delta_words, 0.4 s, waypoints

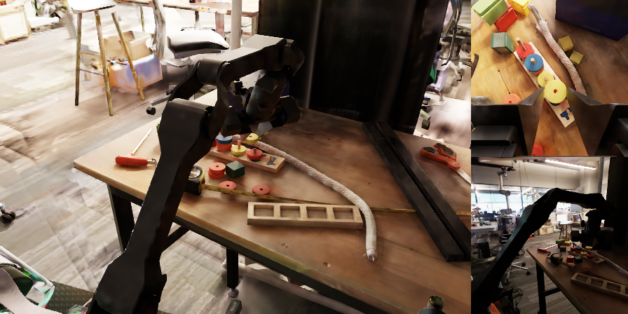R 34 452 891, -21 88 42, 90 1 43, 33. Camera 519, 0 50 87, 100 0 0

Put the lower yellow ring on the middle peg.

R left 10 down 1 away 5 tipaway 0 close 7
